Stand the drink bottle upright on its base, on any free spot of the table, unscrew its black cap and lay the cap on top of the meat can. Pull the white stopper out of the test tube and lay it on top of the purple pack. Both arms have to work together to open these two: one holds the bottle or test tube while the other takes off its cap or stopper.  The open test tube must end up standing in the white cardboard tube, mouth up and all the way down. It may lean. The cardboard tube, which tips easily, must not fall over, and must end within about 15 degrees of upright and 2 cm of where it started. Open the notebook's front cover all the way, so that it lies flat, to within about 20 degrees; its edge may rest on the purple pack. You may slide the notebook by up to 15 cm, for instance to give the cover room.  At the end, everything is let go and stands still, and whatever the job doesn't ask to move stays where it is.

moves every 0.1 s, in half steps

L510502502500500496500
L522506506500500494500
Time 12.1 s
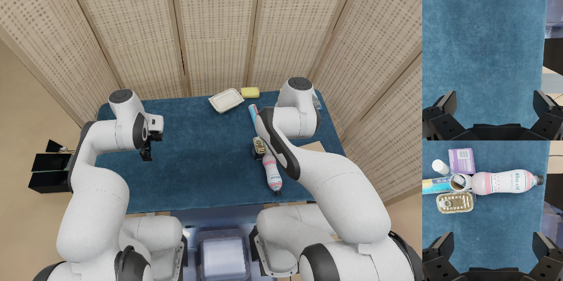C560 R562712371498600501506502400085e570631252 L438714363502600500506500400085e445630245

L550514513498500486500
L578522519498502478500
L570524517498502480500
L576530521496502478500
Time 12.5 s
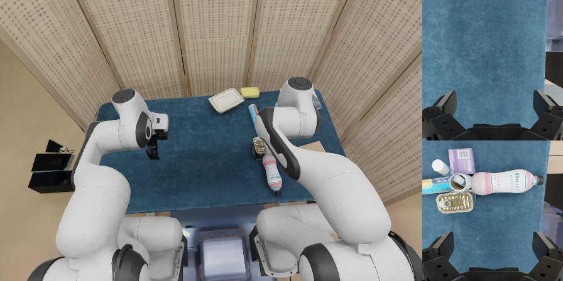C560 R562712371498600501506502400085e570631252 L446715365510600501505500400085e443629247

L580532522494500476500
L592536526495500472500
L570530519496500480500
L570530521496500480500
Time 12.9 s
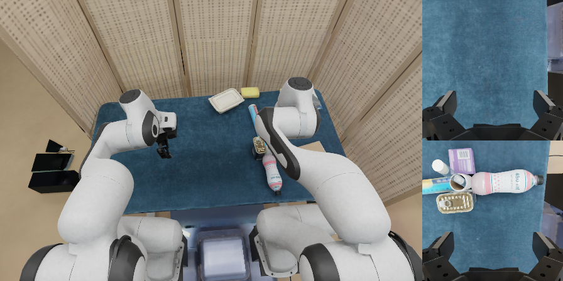C560 R562712371498600501506502400085e570631252 L457719368520598500504499400085e441627252

L576530523496500476500
L590530526497502472500
L568526519496502478500
L570528521496504478500
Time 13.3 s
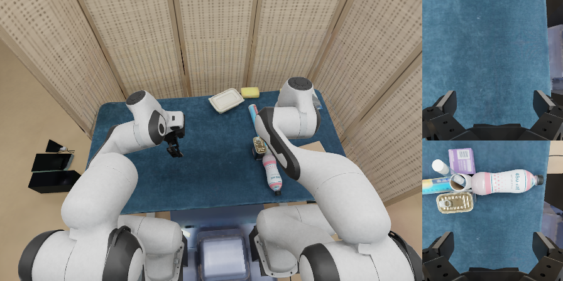C560 R562712371498600501506502400085e570631252 L468722371531595499505498400085e440625257

L576528525496504476500
L587530530497504472500
L568526523496504478500
L570528525496504478500
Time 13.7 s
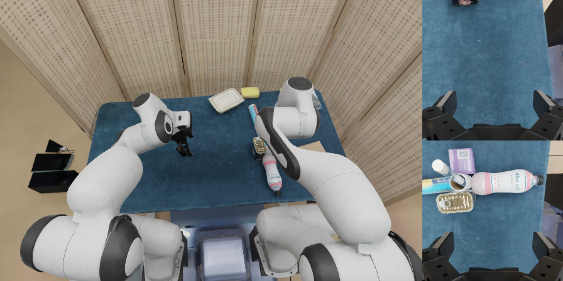C560 R562712371498600501506502400085e570631252 L479725373541591498503497400085e439624264

L575528529496504476500
L587528534496502474500
L567526527496502480500
R502502502 L569528529496504480500
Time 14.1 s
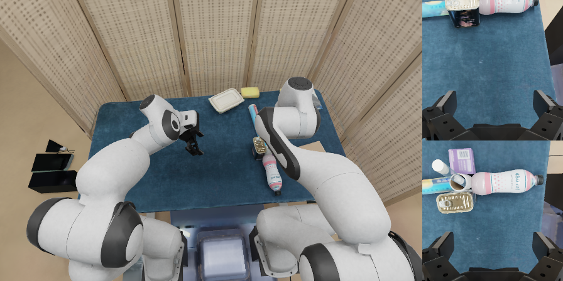C560 R562712371498600501506502400085e570631252 L490727376551586497502495400085e440622271

R506504506 L575530531496504476500
R508506508500500502500 L587530536498504474500
R508506508 L567528529498502480500
R514510516498500504500 L571532529498502480500
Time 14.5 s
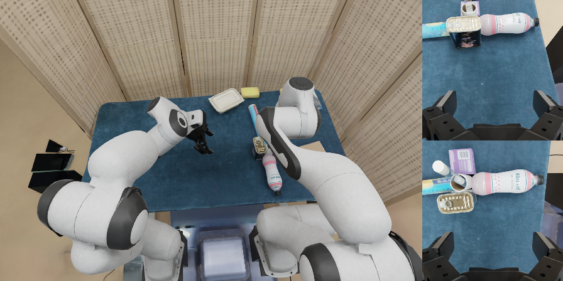C560 R563712372497600502505502400085e570630252 L501730378560580496501494400085e442622280

R520516522 L575532531498502478500
R525520528498498506500 L587532536498504474500
R522518526496498504500 L567530531498504482500
R525520532496496506500 L571532533498502480500
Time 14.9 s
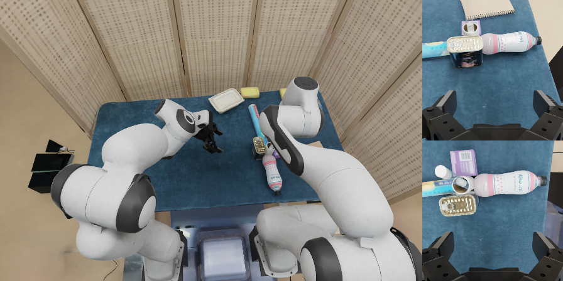C560 R565714374495600502505502400085e571629254 L512733381568573495499494400085e445622288

R529522541496496506500 L577532533498502478500
R535526547496496508500 L589534536498502474500
R529524539496498508500 L569530527498504480500
R529526541494498508500 L575532527498504480500
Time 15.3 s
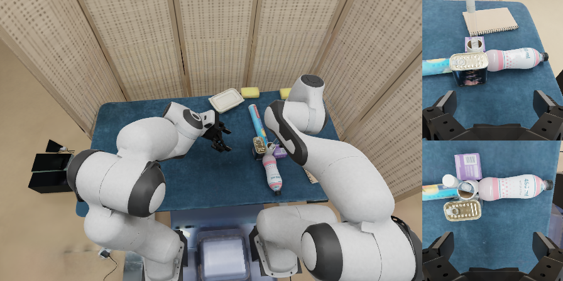C560 R570716378492600501505501400085e572627260 L522736385575566495499494400085e449624297

R529526543494498508500 L581530530498504476500
R531528549496496510500 L595530530499504472500
R523522540496496510500 L576528525498504478500
R525524540496498510500 L578532525496504478500
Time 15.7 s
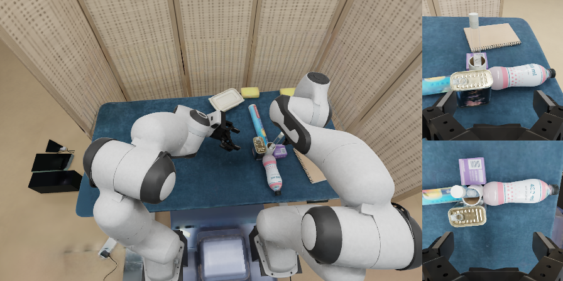C560 R574719382489599499506500400085e572625267 L533739387582557494497493400085e454627305

R527526545496498510500 L583530530496504476500
R531528549496498512500 L593530532499504472500
R525524540496498510500 L576528525498504478500
R527526543496498510500 L577532527498504476500
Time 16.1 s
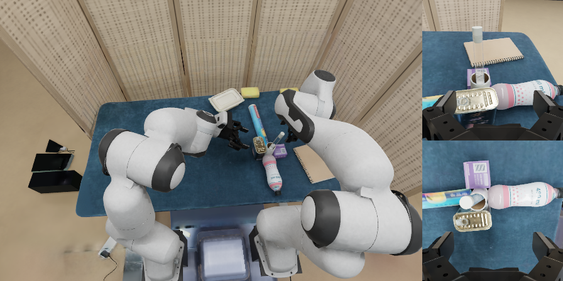C560 R578722386485599498506499400085e573623274 L543741390587548493496493400085e459631313

R527526545496498510500 L583532530498504474500
R529528547496498510500 L587530532499502472500
R525524540498498508500 L575528527498502476500
R523524538498498508500 L568528525498502480500
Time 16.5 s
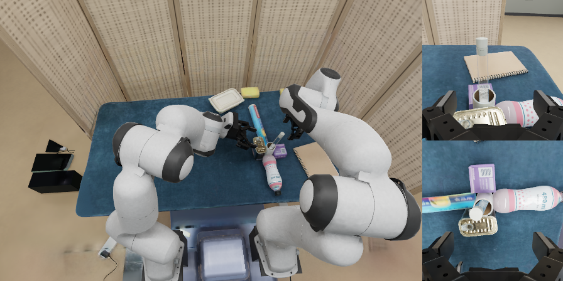C560 R582724391482598497506498400085e573622281 L554744393592539491494492400085e463636321

R517522534498498508500 L558524523500502482500
R515520530498498508500 L552518521500502482500
R513518528498498506500 L546516519500502484500
R514516524498498506500 L540514517500502484500
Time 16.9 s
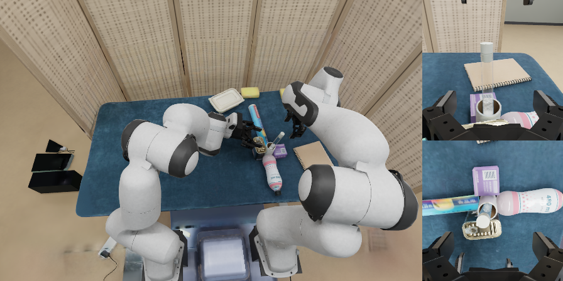C560 R584726393480598496506498400085e574622285 L560746395594534491493493401085e466640326

R510514522 L534514515500500486500
R510512520 L530512513500500488500
R508512520 L528512513500500488500
R508512518498498506500 L528510511500500488500
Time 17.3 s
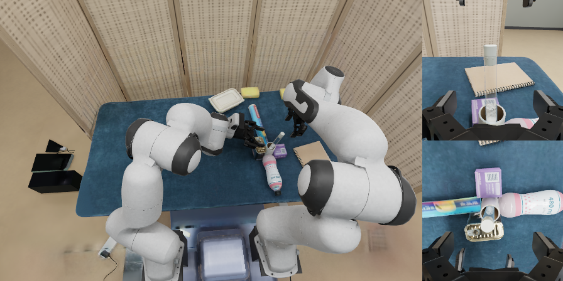C560 R585726395479598496506497400085e574622288 L563747396595531491492493401085e468642328

R508514518498498506500 L528510511500500488500
R506512514 L522510508500500490500
R504510512 L516508506500500492500
R502508510 L512506506500500492500
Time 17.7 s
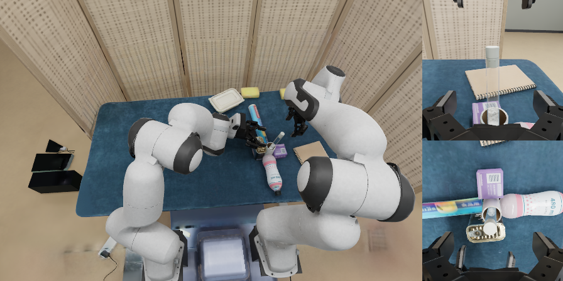C560 R586727396479598496506497400085e574622290 L565748397595529490492493401085e468644330

R500508510 L510504506500500492500
R500508508 L508504504500500492500
R502508506 L508506504500500494500
R502506504 L506506504
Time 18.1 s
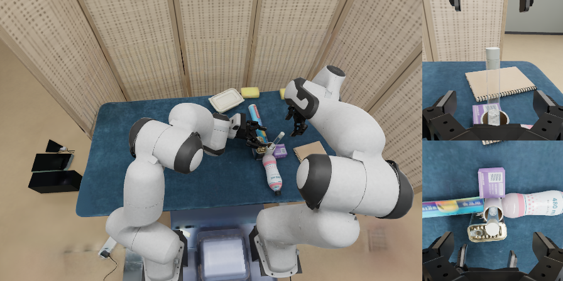C560 R586728397477597496507497400085e574622291 L566748397596527490492493401085e469644330

L504506504
L502502504
R498496498
R498496496
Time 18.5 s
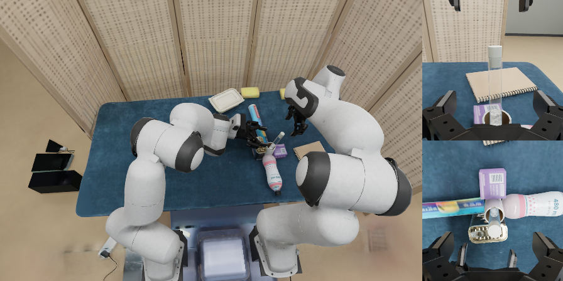C560 R586728398477597495507497400085e574622293 L567749397596526490492493401085e469645332

R498496496
R498498494
R498498494
R498498496
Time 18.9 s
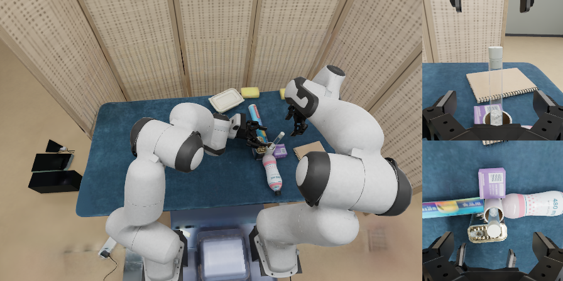C560 R586728398477597495507497400085e574622292 L567749398596526490492493401085e469645332

R498498496
R500498498
R500498498
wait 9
R496508498500500498465 L506502496500500500465
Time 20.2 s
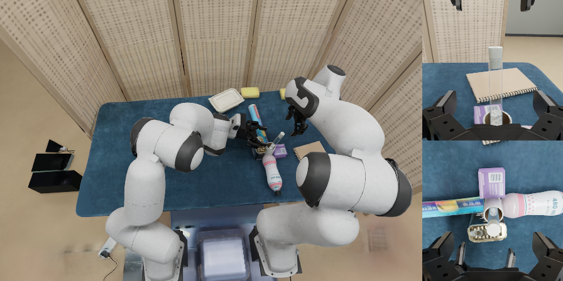C560 R586728397477597495507497400084e574622292 L567749398596526490492493401083e469645332

R492516498500500498465 L516506496500500500465
R482534496502500498463 L536514493500500500464
R474552496502500496472 L554522493500500500473
R472562499504500496481 L564528497502500500482
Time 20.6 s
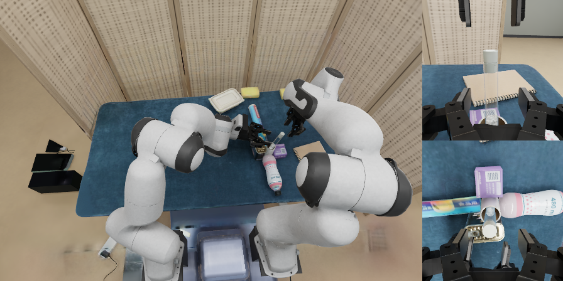C560 R585731396477597494508496400051e574622292 L570748395596525489491493401049e470646332

R474566506504500496490 L570532503502498502492
R480556510 L560532509
R488546514 L548528513
R492532516 L532524515
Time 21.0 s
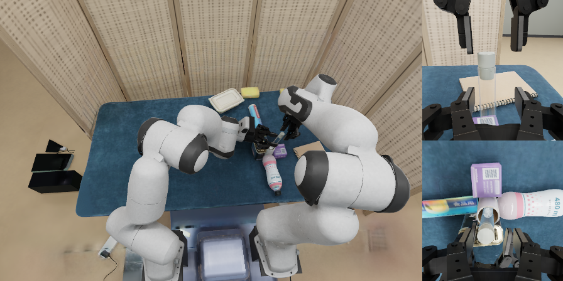C560 R582737394477597494508495400045e573622294 L577750394596526489491493401045e473648332

R496522516 L522520516
R496518516506502498460 L516518516502498500460
R496516516506500498460 L514516514502498500460
R496516516504500498460 L514516514502498500460
